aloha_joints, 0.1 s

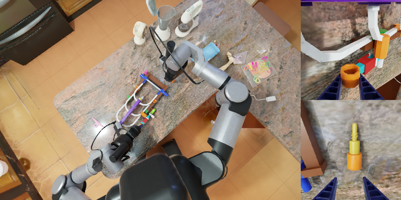R joints -76 -70 63 -78 -92 88 -78, 421 -332 68, 0 2 -100, 26 -97 -2, 38. L joints -34 44 -50 -143 38 74 -20, 246 -35 44, 29 -58 -77, 33 -69 64, 26. Camera 223 -84 960, 15 -7 -99, -43 -90 0
[-0.600, 0.760, -0.873, -2.488, 0.659, 1.287, -0.347, 0.25, -1.329, -1.218, 1.106, -1.367, -1.610, 1.533, -1.358, 0.37]

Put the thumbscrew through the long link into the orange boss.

[-0.600, 0.760, -0.873, -2.488, 0.659, 1.287, -0.347, 0.00, -1.344, -1.195, 1.114, -1.315, -1.599, 1.550, -1.375, 0.37]
